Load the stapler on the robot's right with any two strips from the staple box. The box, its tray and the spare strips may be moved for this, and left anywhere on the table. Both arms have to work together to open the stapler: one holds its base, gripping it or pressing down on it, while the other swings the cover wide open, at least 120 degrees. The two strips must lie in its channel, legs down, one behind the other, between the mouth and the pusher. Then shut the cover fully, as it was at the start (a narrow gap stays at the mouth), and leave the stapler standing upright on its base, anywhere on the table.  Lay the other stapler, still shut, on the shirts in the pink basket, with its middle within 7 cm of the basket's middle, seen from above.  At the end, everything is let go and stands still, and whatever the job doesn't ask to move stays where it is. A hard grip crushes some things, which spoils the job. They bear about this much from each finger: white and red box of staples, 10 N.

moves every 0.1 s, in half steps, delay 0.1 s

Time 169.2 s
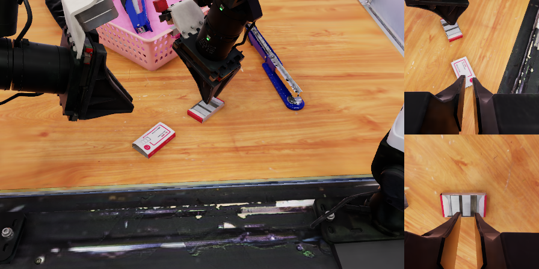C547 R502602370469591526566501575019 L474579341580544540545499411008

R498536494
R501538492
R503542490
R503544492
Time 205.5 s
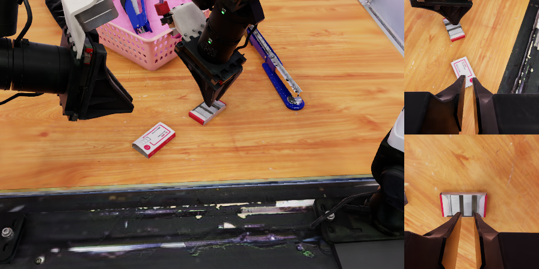C547 R503603368470592526566500575017 L474579341580544540545499411008

R498522504
R498524504
R498524504
R498526502
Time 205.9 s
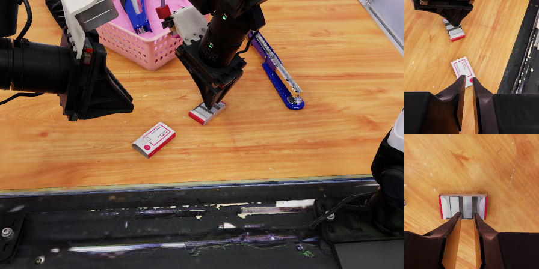C547 R503604368469591527566500575017 L474579341580544540545499411008

R500528502
R500528500
R500526500
R502524500
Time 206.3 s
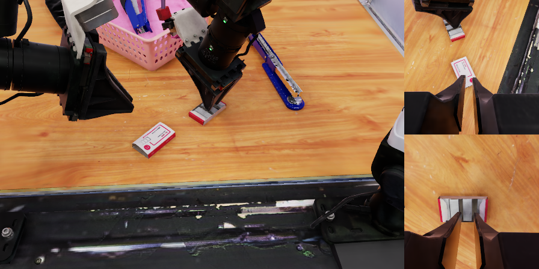C547 R502605368468591528566500575017 L474579341580544540545499411008

R502522500
R502520500
R502522498
R502518498
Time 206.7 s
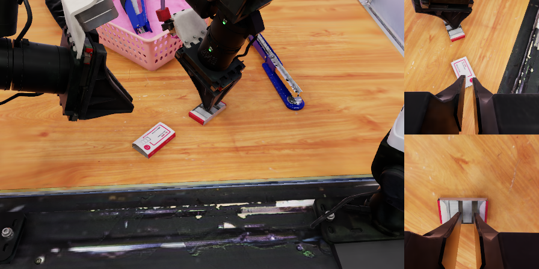C547 R502606368468591528566500575017 L474579341580544540545499411008

R502510500
R502506498
R502504498
hold
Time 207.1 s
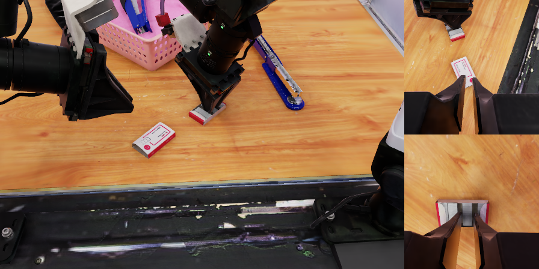C547 R502608368469591527566500575016 L474579341580544540545499411008

hold
R502502498498500500494
R502500498498500500494
R502500498498500500492
R502500498498500500494
R502500498498500500495
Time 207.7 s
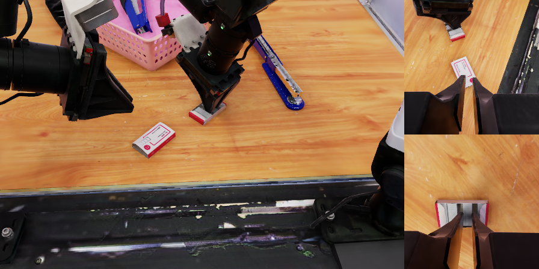C547 R502608369469591527566500575011 L474579341580544540545499411008

hold
R500500498498500500504
hold
hold
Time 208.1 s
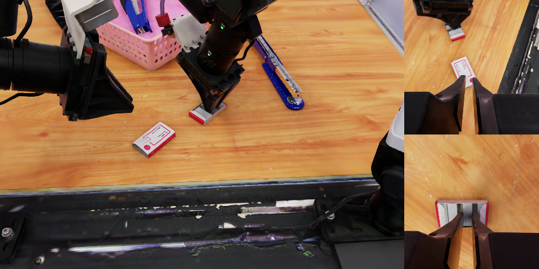C547 R502608368469591527566500575011 L474579341580544540545499411008

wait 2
R498480502506500504500
R494458506509500511500
R489438509515500515500
R487416515519500520500
R510412527511510513500
R539420537502518504500
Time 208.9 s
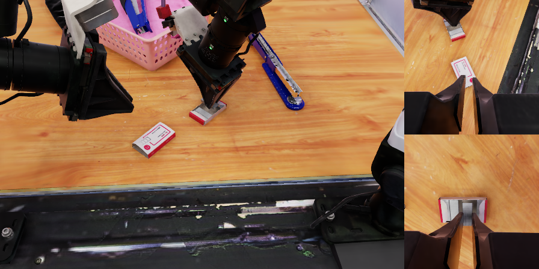C547 R502602369466589530566500575011 L474579341580544540545499411008

R539440535496518500500
R553450538490522495500
R562458531483522489500
R550464526485518491500
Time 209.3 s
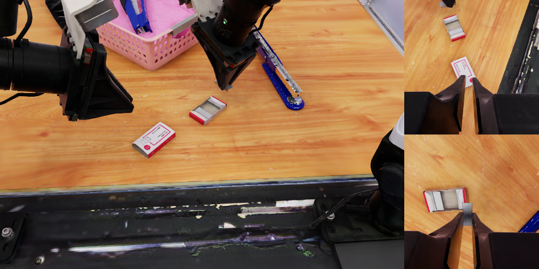C547 R509597374472592529573501568011 L474579341580544540545499411008

R560476533483524489500
R568488531479526486500
R556490526483522489500
R559492537485528491500
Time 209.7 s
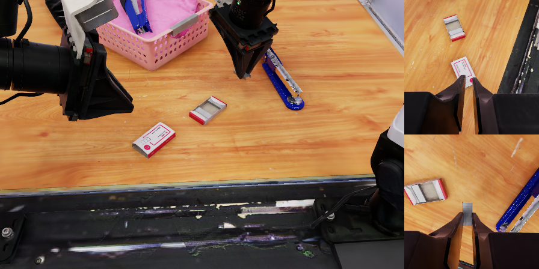C547 R520595379484596521583502556011 L474579341580544540545499411008

R561494539487532491500
R547492536490528493500
R553496540492528493500
R549498536494526494500
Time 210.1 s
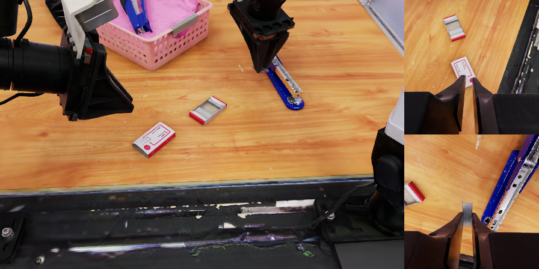C547 R528596383490598515589502546011 L474579341580544540545499411008

R549496536494524494500
R542496533498520494500
R538496527500514496500
R530494522504508498500
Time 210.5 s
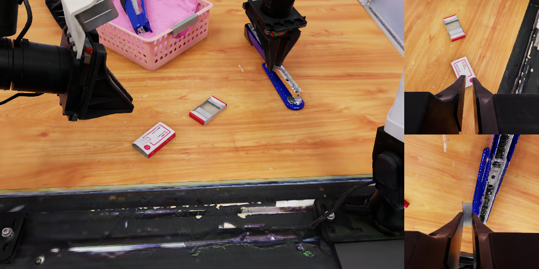C547 R534598387494599510593502536011 L474579341580544540545499411008

R526494522506504498500
R524494522506502498500
R523496520506500498500
R521496520506498498500
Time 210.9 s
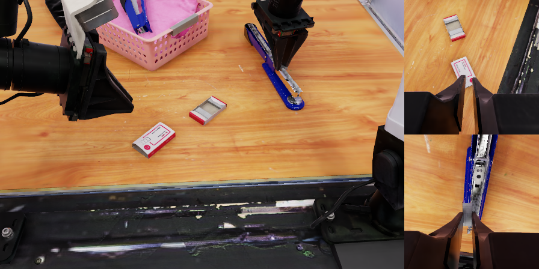C547 R538599388495599509594502533011 L474579341580544540545499411008

R519496520506498498500
R517496519508498501500
R515496519508498501500
R511496519508498501500
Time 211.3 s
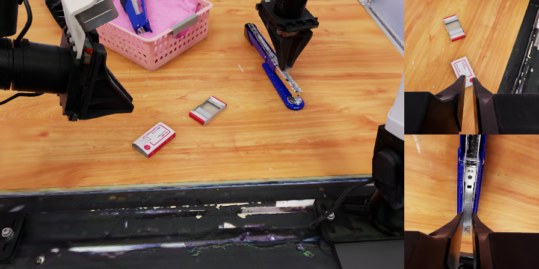C547 R540599389495600509594502533011 L474579341580544540545499411008

R507496519508498501500
R505496516508498501500
R503494516508498501500
R503494516508498501500
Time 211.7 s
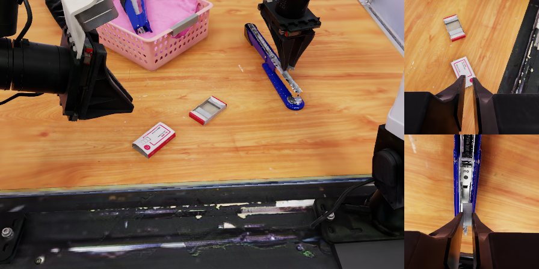C547 R541599389495600509594501533011 L474579341580544540545499411008

R503494516508498501500
R501494514508500501500
R501494512506500500500
R501494508
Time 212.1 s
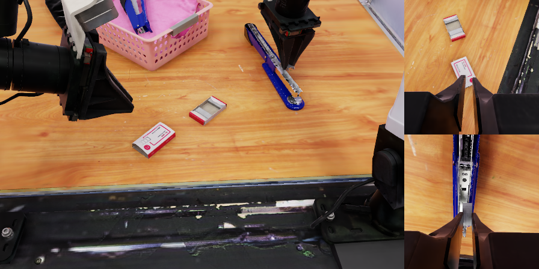C547 R541599390495599511594501534011 L474579341580544540545499411008

R502494504
R502494502
R500494502
R500494502
R500496502
R500496502
R500496502
R500496502
R498496502
R498496502
R498496502
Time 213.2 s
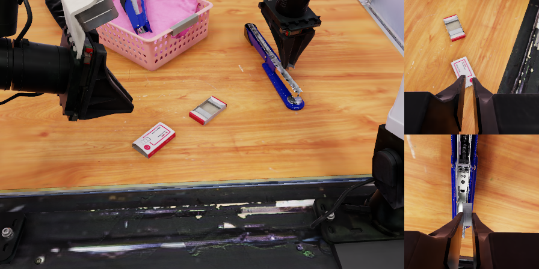C547 R542599391495599511594501534011 L474579341580544540545499411008

R494496498502504500500
R489496493502508500500
R485496489502512500500
R483498485502514500500
R481500482500512502500
R487504483498510502500
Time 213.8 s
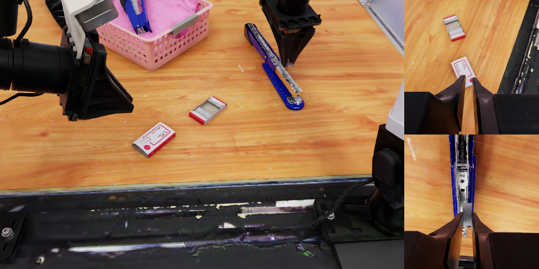C547 R541598391496599513596500529012 L474579341580544540545499411008

R495508484496508500500
R499510484496506500500
R501510484496504500500
R499510486
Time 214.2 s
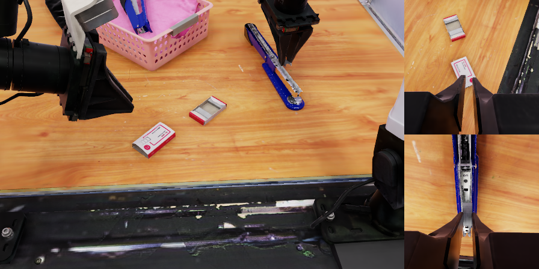C547 R540598391496599514596500527012 L474579341580544540545499411008

R499510484
R499510484
R501510484
R501510486
R499506492
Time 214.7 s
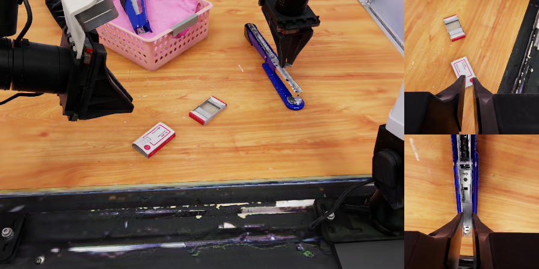C547 R541599389496599512597500526012 L474579341580544540545499411008

R498502498
hold
hold
hold
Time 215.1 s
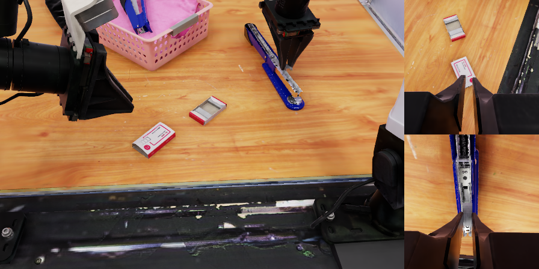C547 R541599389496599512597501525012 L474579341580544540545499411008

hold
R494500498
R492500497
R492500497
R494500498
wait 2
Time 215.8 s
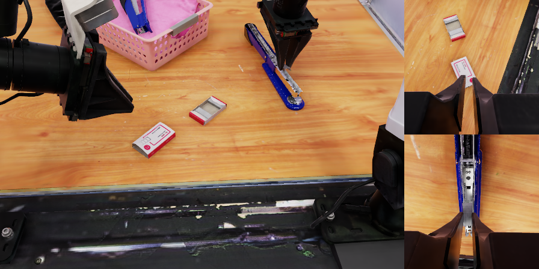C547 R540599389496599512597501525012 L474579341580544540545499411008

hold
hold
hold
R500500500
hold
R502500500
hold
hold
hold
hold
R504500500
R506500500
R506500502
R506500502
R506500502
R506500502
R504500500
hold
R504500500
R506500502
R506500502500502500500
R506500502
R504500500
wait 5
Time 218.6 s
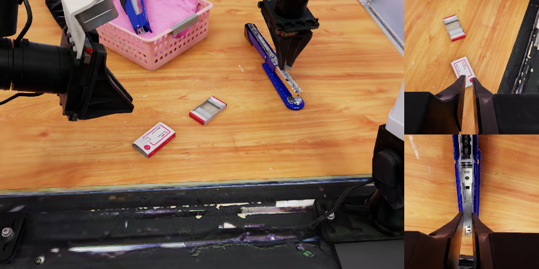C547 R540599389496599512597501525011 L474579341580544540545499411008

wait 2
R500506500
R500512500
R500516500
R500520502
R500516504
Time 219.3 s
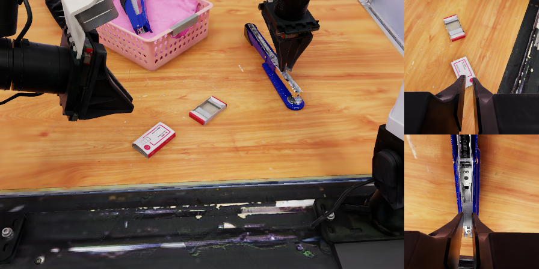C547 R540600389496599512597501525011 L474579341580544540545499411008

R500512504
R500508504
R500508502
R500508502
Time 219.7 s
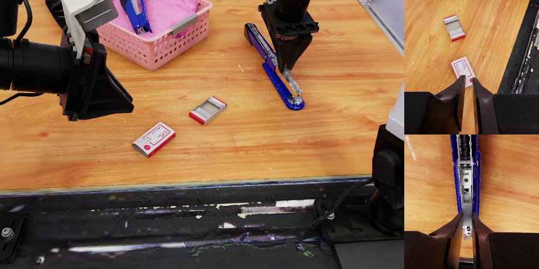C547 R540601389496599513597501525011 L474579341580544540545499411008

R500508502
R500508502
R500508500
R500508500
R500508498
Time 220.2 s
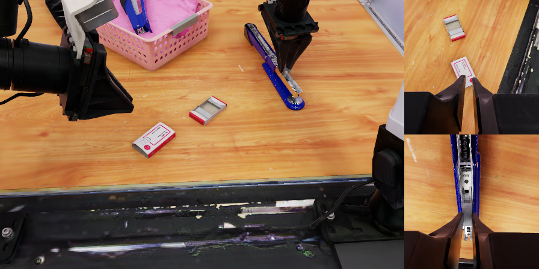C547 R540601389496599514597501525011 L474579341580544540545499411008

R500508498
R500508498
R500506498
R500506498
R500506498
R500506498
R500506498
R500506498
R498506496
R498506496
R496504496498498500500
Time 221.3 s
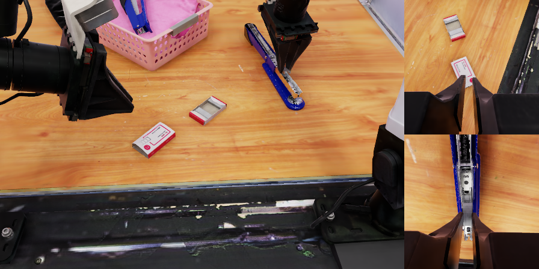C547 R540601390496599514597501525012 L474579341580544540545499411008

R494504496
R494504496
R494504496
R496504496
R496504496
R496504496
R496504496
R496504496
R496504496
R496504496
R496504496
R496504496
R496504496
R496504496
R496504496
R496504496
R496504496
R496504496
R496504496
R496504496
R496504496
R496504496
R496504496
R496504496
R496504496
R496504496
R496504496
R496504496
R496504496
R496504496
R494504496
R494504496
R494504496
R494504496
R494504496
R494504496
R494504496
R494504496
R494504496
R494504496
R494504496
R494504496
R494504496
R494504496
R494496496
R494490496
R494484496
R494476496
R494476496
R494478496
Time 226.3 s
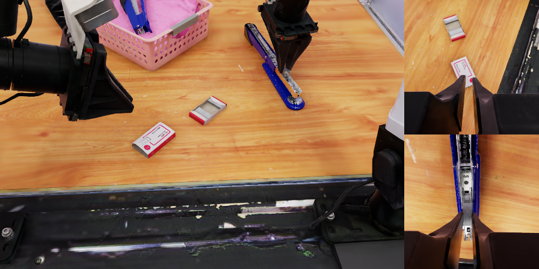C547 R540601389496599513597501525012 L474579341580544540545499411008

R494480498
R494480500
R494480500
R494480500
R494480500
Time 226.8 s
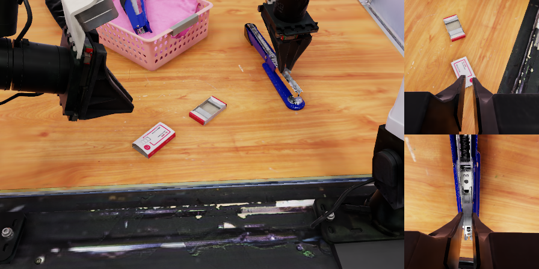C547 R540601389496599512597501525012 L474579341580544540545499411008

R494482504
R494486504
R494488504
R494490504
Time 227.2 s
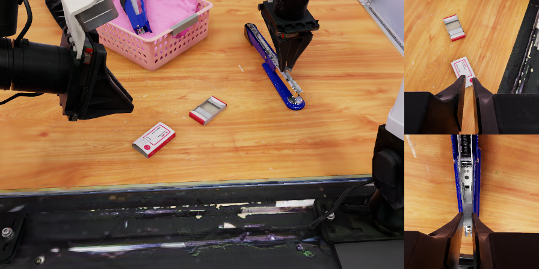C547 R540600388497599511597501525012 L474579341580544540545499411008

R496490504
R498490504
R500492504
R500492504
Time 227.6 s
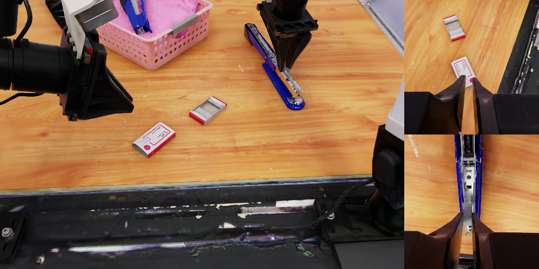C547 R540599388497599511597501525012 L474579341580544540545499411008

R500494504
hold
hold
hold
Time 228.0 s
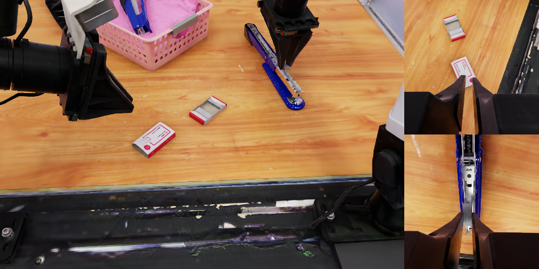C547 R540598389496599512597501525011 L474579341580544540545499411008

hold
R500504502
R502504504
R502504504
R504504504
R502504504
R502504504
R502504504
R502504504
R502504504
R502504502
R502504502
R500504500
hold
R500504498
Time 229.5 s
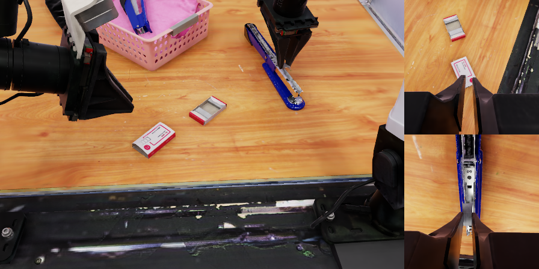C547 R539598389496599513597501525011 L474579341580544540545499411008

R500504498
R502504498
hold
hold
R502504498
R504504498
R506504500
R506504500
R506502500
R504502498
R502502498
R502502498
R502504498
R502502498
R502502498
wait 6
R500506498
R500510498
R500514498
R500516498
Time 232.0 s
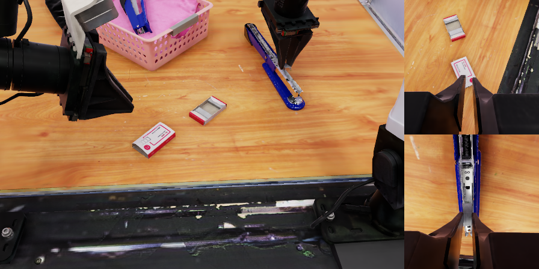C547 R540599389496599513597501525011 L474579341580544540545499411008

R502518498
R502520496
R502518494
R500514494
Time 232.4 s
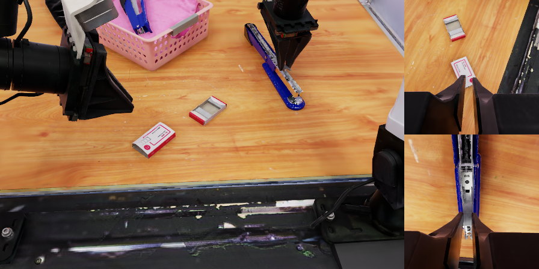C547 R540600390496599513597501525011 L474579341580544540545499411008

R500510494
R500508496
R500510494
R500510494
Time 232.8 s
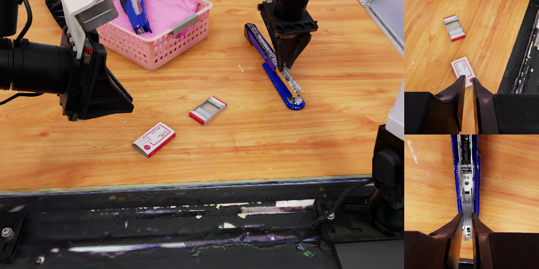C547 R540601390496599513597501525011 L474579341580544540545499411008

R500508494
R500504496
R500504498
R500504498
R500504498
R500504498
hold
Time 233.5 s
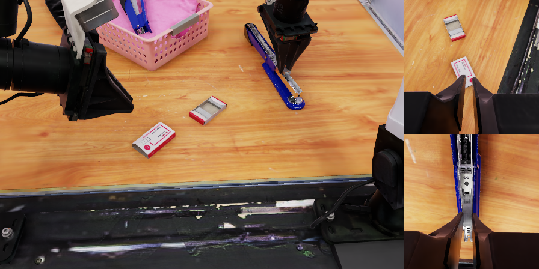C547 R540601390496599513597501525011 L474579341580544540545499411008

hold
hold
hold
hold
R500500498500500500540
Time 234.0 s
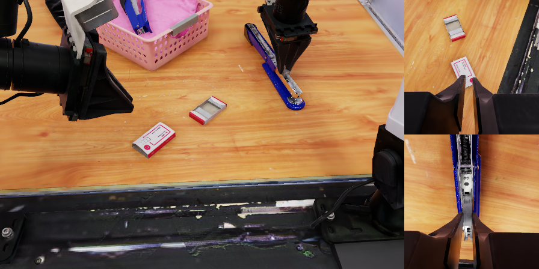C547 R540602390496599513597501525011 L474579341580544540545499411008

R500500498500500498540
R502500498500500498531
R502494504
R502490506
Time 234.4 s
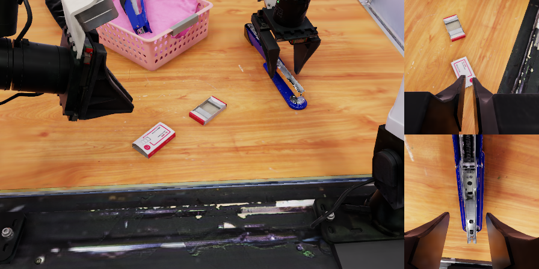C547 R540603388496599511597501525050 L474579341580544540545499411008

R500490506
R500490506
R500472506
R500452506
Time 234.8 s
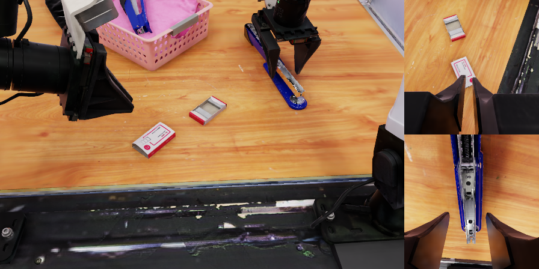C547 R540603388496599512597501525050 L474579341580544540545499411008

R496432504
R492418501504498502500
R467430481508486505500
R443444463511476507500
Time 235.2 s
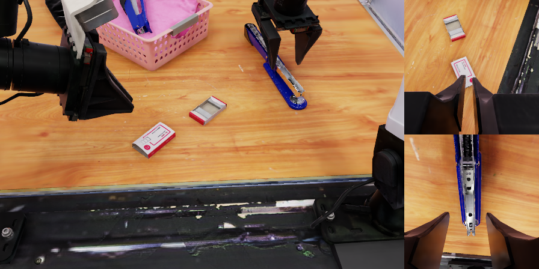C547 R540597390496599512597500525050 L474579341580544540545499411008

R441460461511474507500
R432478452511468509500
R431494454513466511500
R441498463513472511500
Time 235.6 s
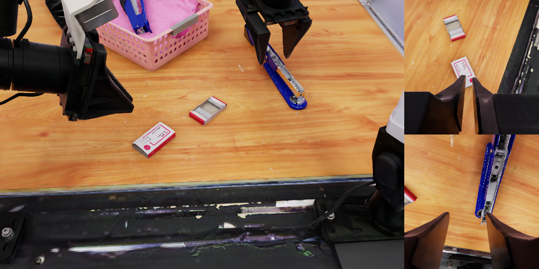C547 R532592385493598516593500537050 L474579341580544540545499411008

R426498466517468513500
R418496471521466516500
R429498478519470516500
R424504472519468516500
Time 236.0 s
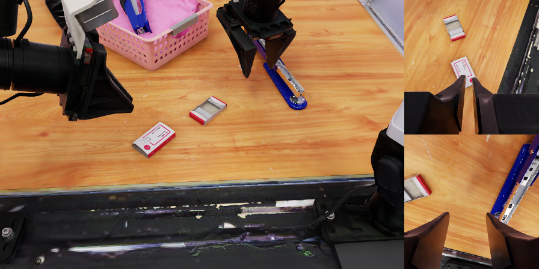C547 R523594378488597519586500551050 L474579341580544540545499411008

R426506476519470518500
R428508476519472518500
R431506479517472517500
R439502487517476517500
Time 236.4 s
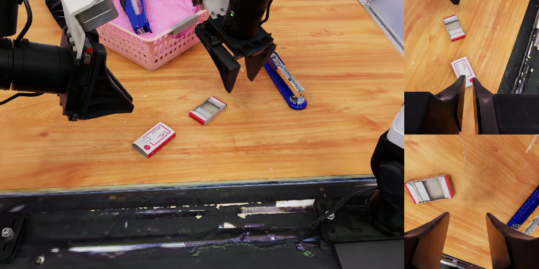C547 R514598373481596522577500564050 L474579341580544540545499411008

R446498492515480515500
R453496490513482515500
R457494491511484513500
R463496491509486513500
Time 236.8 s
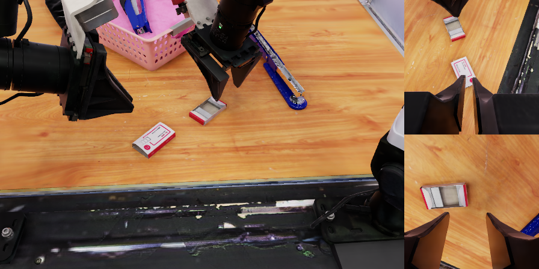C547 R509600371477594524572500569050 L474579341580544540545499411008

R468492494509488511500
R472496494507490511500
R476500494507492511500
R476504494505492510500
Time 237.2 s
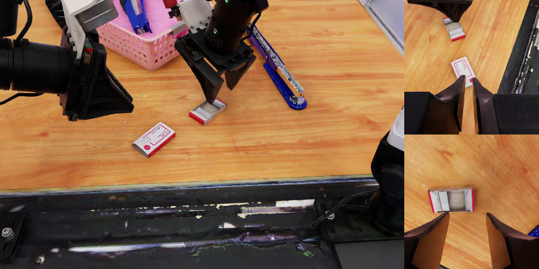C547 R506601370475593526569499572050 L474579341580544540545499411008

R478504494505492508500
R480498496505492508500
R482496497503494508500
R484496495501494508500
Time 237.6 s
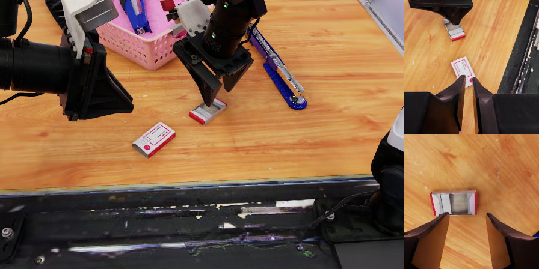C547 R505602370473593526569499573050 L474579341580544540545499411008

R486494495502494506500
R486496495502496506500
R488496495502496506500
R490496495502496506500
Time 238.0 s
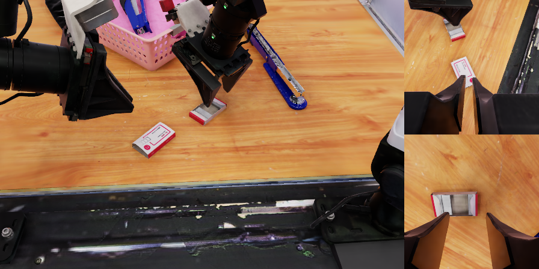C547 R504602370472592527568499574050 L474579341580544540545499411008

R494494500
R496492502
R496492502
R498496502
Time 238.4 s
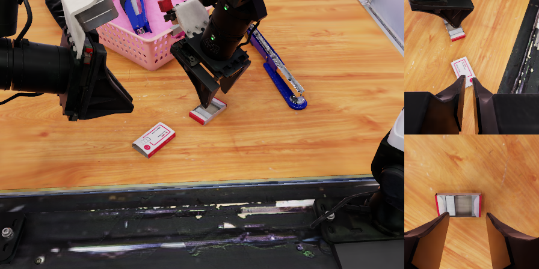C547 R504602370470592527567500575050 L474579341580544540545499411008

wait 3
R500510500
R500518500
R500522500
R502528498
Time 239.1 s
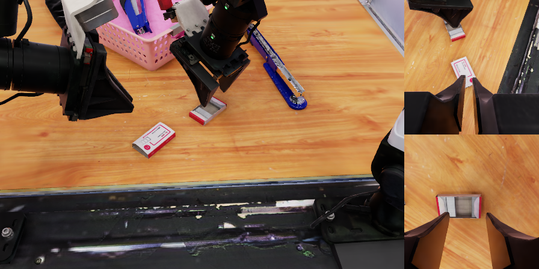C547 R503602370469591527567500575050 L474579341580544540545499411008

R502530498
R502532498
R502534498
R502538498
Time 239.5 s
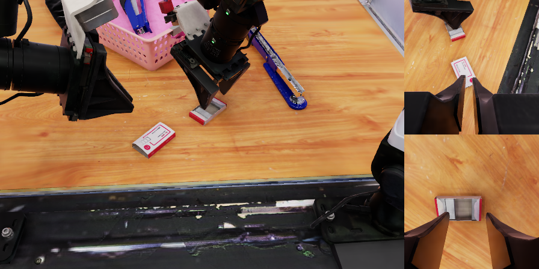C547 R503603370468590528567500575050 L474579341580544540545499411008

R504534498496500496500
R504530496496500494500
R504524496496500496500
R504522496496500496500
